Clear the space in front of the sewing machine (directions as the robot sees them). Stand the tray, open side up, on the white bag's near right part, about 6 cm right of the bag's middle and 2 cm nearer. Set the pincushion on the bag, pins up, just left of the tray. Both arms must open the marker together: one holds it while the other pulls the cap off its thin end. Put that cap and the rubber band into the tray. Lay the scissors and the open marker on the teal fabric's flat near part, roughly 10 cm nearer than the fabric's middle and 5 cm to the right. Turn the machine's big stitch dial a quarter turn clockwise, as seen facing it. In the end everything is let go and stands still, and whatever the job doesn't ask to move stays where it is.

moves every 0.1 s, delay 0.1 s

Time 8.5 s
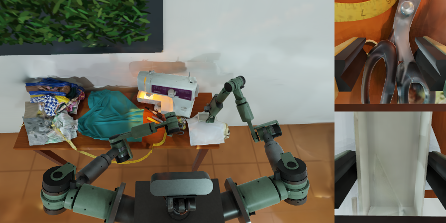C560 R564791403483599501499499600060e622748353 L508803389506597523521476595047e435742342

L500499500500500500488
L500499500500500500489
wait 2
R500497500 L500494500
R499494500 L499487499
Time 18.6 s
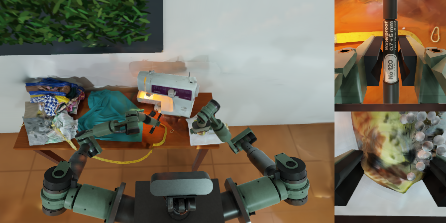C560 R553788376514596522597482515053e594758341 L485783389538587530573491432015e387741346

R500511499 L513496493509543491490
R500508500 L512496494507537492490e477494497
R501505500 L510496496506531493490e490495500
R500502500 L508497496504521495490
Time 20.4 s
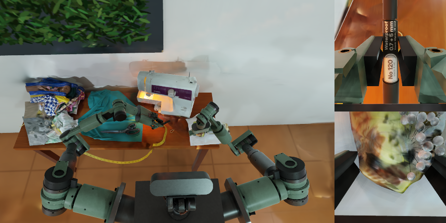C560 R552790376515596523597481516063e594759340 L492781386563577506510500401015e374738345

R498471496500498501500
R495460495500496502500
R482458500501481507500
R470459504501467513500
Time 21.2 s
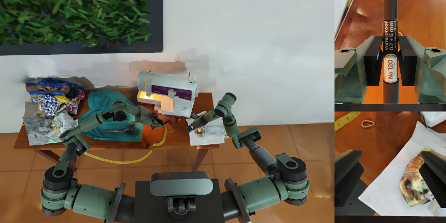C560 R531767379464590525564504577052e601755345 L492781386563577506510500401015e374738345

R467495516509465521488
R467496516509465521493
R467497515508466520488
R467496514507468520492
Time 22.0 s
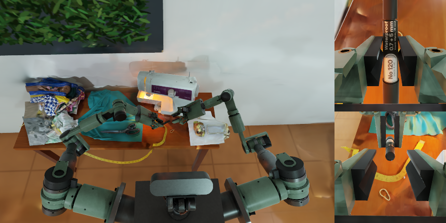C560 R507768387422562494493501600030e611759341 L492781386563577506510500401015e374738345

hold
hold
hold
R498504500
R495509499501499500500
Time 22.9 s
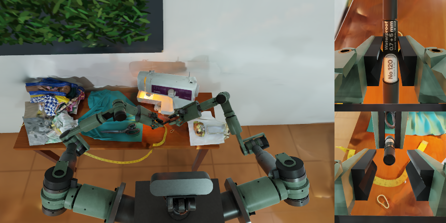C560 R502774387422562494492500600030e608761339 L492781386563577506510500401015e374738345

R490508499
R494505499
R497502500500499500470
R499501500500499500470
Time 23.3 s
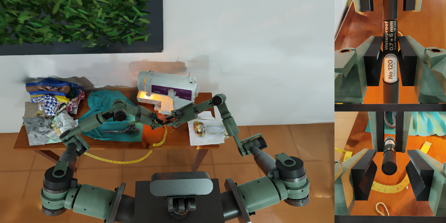C560 R499777387422562494492500600019e606761339 L492781386563577506510500401015e374738345

R500500500500500500482
R500500500500500500493
R500500500500500500493
R500500500500500500493
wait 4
R501499500
R501498500
R503498500
R505496500
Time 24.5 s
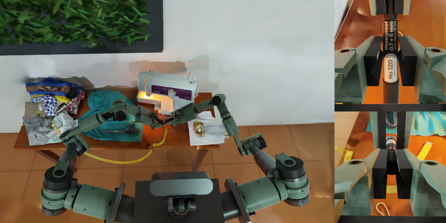C560 R499777387422562493491500600008e606761339 L491781386563577506511499401015e374738345

R508494500
R511492500
R515487501
R519485501
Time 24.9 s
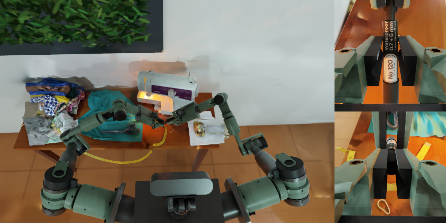C560 R503773387422562493491500600007e608761340 L492780386563577506510500401015e374738345

R515489501
R510493501
R504496500
hold
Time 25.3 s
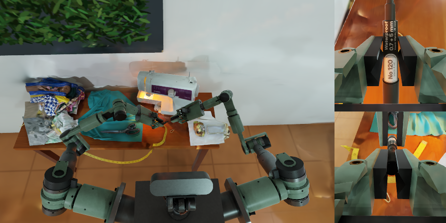C560 R507769387421562493491500600007e611760341 L492780386563577506510500401015e374738345

hold
hold
R509500499 L492501501500501502490
R517500498500500499494 L484502502500501504490
R536500495500501496494 L467502505500501509490
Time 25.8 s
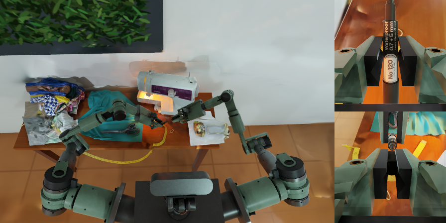C560 R511769387422562493491499600007e614760341 L488782387561579506510499401015e372735346

R551498493500501495494 L452503507500502514490
R559499493500501495494 L444504509500502516490
R562499492500501494494 L441504510501502517490
R563499491500501494494 L440504510501502517490e491484505
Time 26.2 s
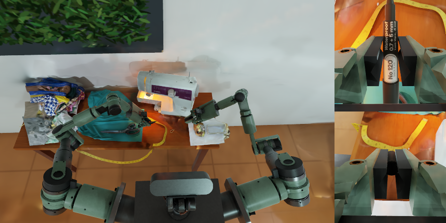C560 R535768385427568494492500600007e628759339 L465783389541591503507501400015e367728348

R562499492500501495494 L441504510500502517490e494487504
R562499492500502494494 L441504510500502517490
R562499491500502494494 L441503510500502517490
R555503493500501495494 L443505509500502517490
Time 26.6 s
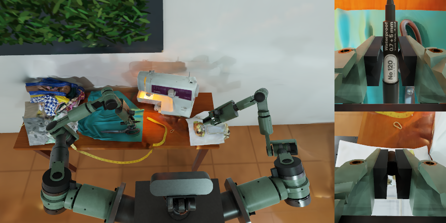C560 R562767382433574496495500600007e644756335 L438785392516599501503501400015e363721350

R548508494500500496494 L445506509500502516490
R531518496e515503482 L461513507500501511490
R517527498e505509481 L476520504501500507490e499509495
R509532499 L489524502501500503490e501515493
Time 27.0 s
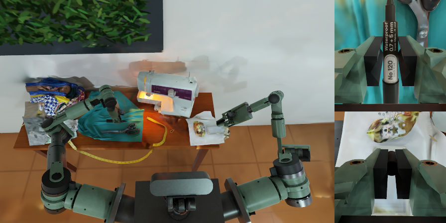C560 R577774381436577496494500600007e654756328 L420790394498600501502501400015e361718350

R507533500 L497526499
R505529499 L500518499
R504525499 L500511500
R503517500 L500507500
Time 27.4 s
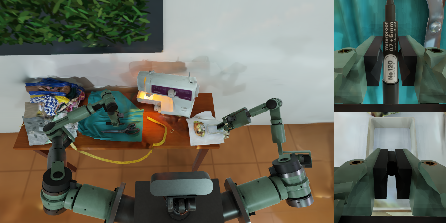C560 R580786381436577497495500600007e655759322 L419799394497600501502501400015e361723348

R502510499 L501506499
R501505500 L500503500
hold
hold
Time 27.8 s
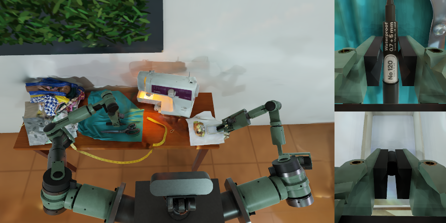C560 R580789381436577496495500600007e656760320 L419800394497600501502501400015e361723347

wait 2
R500500500500500499514 L500500500500500500514
R500500500500501499512 L500500500500500500512
R500499500500501500511 L501500500500500500511
hold
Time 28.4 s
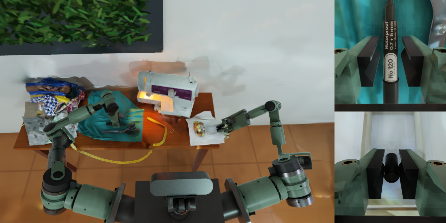C560 R580789381436577497495500600016e656760320 L419800394497600501502501400025e361723347

hold
hold
R500493500 L500496500
R500486500 L500493500
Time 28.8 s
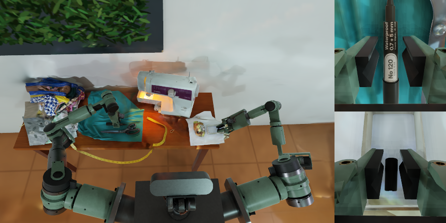C560 R580789381436577497496500600016e655759321 L419800394497600501502501400025e361723348

R499471500 L500486500
R499458500 L500479500
R483465502502496496500 L501475500
R467476503503494492500 L500473501
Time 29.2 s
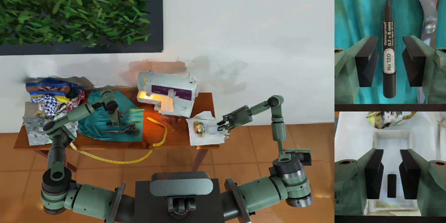C560 R578775381438579496494500600016e651756330 L420792393497600501501501400025e361720349

R451488504504492488507 L500477501
R440497504504490485507 L500481500
R436498504505489485509 L500487500
R436498504505489485506 L500493501
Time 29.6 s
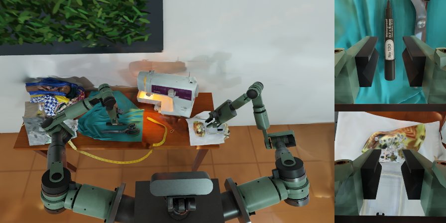C560 R554772382456590494480496598022e631749348 L420784394498600501501501400025e361717351

R437502505504489484507 L500497500
R438506505505489484505e423478525
R442517505505490485500e426483512
R444526505504490485500
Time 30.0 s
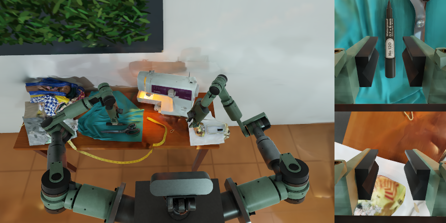C560 R528777382480598496464497593027e600740359 L420783394497600501501501400025e361716351

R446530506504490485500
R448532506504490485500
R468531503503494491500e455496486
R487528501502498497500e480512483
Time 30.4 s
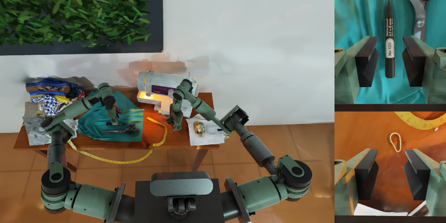C560 R507791383499600501451499587027e578734358 L420783394497600501501501400025e361716351

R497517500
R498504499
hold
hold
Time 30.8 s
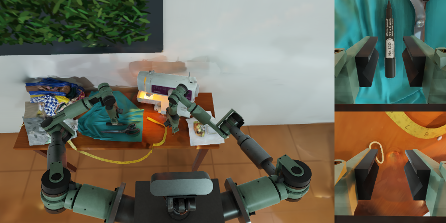C560 R508796384501600501452500588027e574736355 L420783394497600501501501400025e361716351

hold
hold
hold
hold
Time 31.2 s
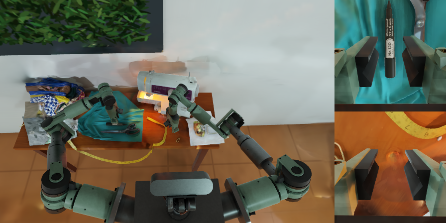C560 R508796384501600501452500588027e574736355 L420783394497600501501501400025e361716351

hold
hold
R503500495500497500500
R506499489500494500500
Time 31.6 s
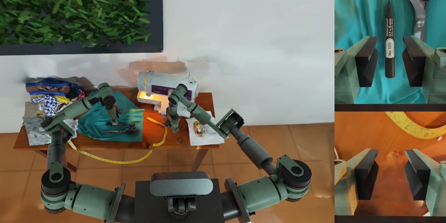C560 R508795383500600501450499587027e575737354 L420783394497600501501501400025e361716351

R512499478499489500500
R517499469499485500500
R519500466500484500500e515524486
R520500466500483500500e514524484
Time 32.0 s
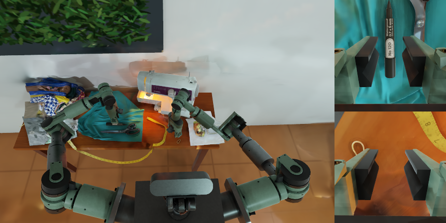C560 R514794371500600501432499574027e579743352 L420783394497600501501501400025e361716351

R512506478500490500500
R505512491500497500500
R502508497
R501502500
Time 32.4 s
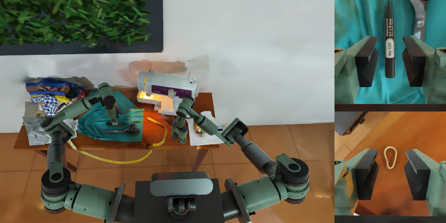C560 R518797365500600500426500567027e583749348 L420783394497600501501501400025e361716351

hold
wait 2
R502510502
R503519504
R502517502
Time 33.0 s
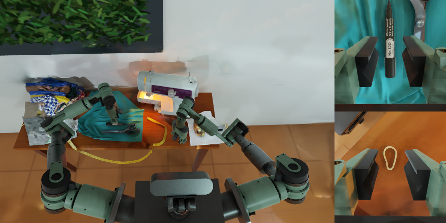C560 R518801366500600500426499567027e584750348 L420783394497600501501501400025e361716351

R501513500
R500509500
R500506500
R500503500500500500480e498504494
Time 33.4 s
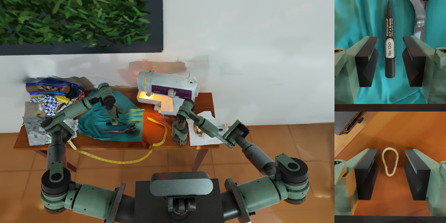C560 R518805366500600500426500567027e585752346 L420783394497600501501501400025e361716351

R500501500500500500480e498504495
R500501499500500500487
R502500500500500500495
R501498500500500500495
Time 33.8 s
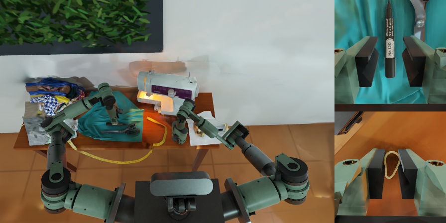C560 R518804367499600501426498567013e585752345 L420783394497600501501501400025e361716351

R500500500499500500495
hold
hold
hold
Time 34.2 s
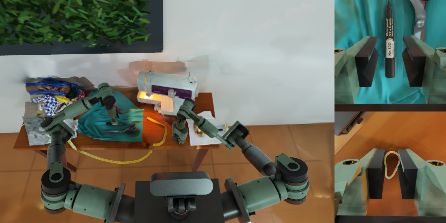C560 R518804367499600500426499567013e584752346 L420783394497600501501501400025e361716351

hold
R500495500
R500489499
R500478500
R500468500
R502463501 L508496500500497496500
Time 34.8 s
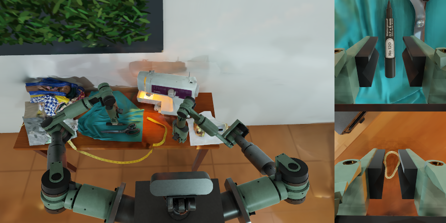C560 R519796367500600500426500567013e583749348 L420783394497600501501501400025e360716351

R504461502 L515492500501493493500
R518461507e500488510 L531483500503486485507
R531461511e510489512 L546475500505479477507
R544470513501494500490 L551472500506477475510
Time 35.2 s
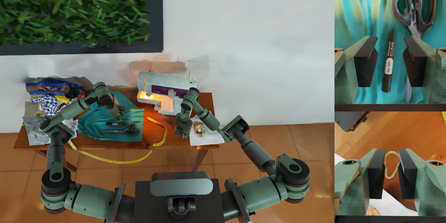C560 R526779369499600499426500567013e585743353 L433775394519598508524504403029e358720348

R552477514501487500490 L552472500506476474507
R559488513500480500490 L553471500506476473509e500538478
R562497511500473500490 L553471499506476473506e510546477
R564500510500471499490 L552473499506475473509
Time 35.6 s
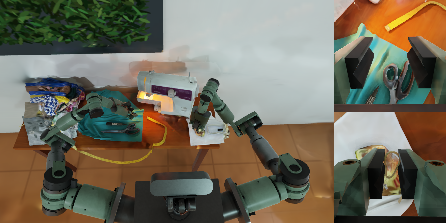C560 R550773375499600500408499539013e603740359 L456762396548581533560497420037e359734338

R565500510500471499490 L550475499507475473507
R550507508500478500490 L547477498507475472509
R536515506500486500490 L545480497506474471507
R518524503500493500490 L542483497506473470509e576572423
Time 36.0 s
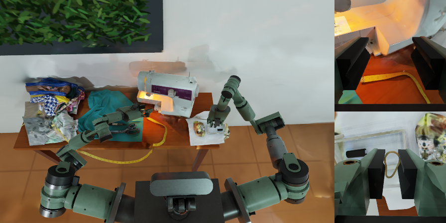C560 R572776380499600500400499504013e625740359 L477751398557552563581474448045e377758320

R505530500 L540485496507472470507e586562404
R500528499 L538487495506471469510
R500525500 L537488494506472470507
R501517500 L536489494506472470510e571501433
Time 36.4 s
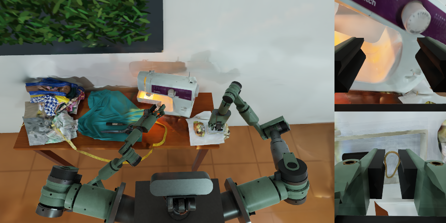C560 R573787380499600500400499503013e631744355 L494744398540518590577440478054e410777290

R501510500 L536487494507472470507e544491506
R500504500 L529487506507479480506
L523485516507486487500e521487556
Re495504498 L509489512504495497500e508493533
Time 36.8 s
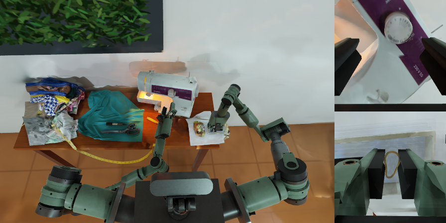C560 R573790380499600500400499503013e632746353 L506741400515502599559420493059e427775286

Re496504498 L501496504
hold
hold
hold
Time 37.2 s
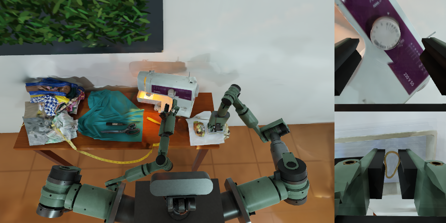C560 R573790380499600500400499503013e632746353 L506739402514501599559419492059e429774293

hold
R500500500500500500514
R500500500500500500513
R500500500500500500511
R500500500500500500505
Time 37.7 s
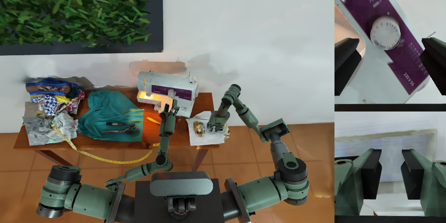C560 R573790380499600500400499504023e632746353 L506739402514501599559419492059e429774293

hold
hold
R500495500 L500501504
R500490500 L501502508
R501480501 L501503516e491494532
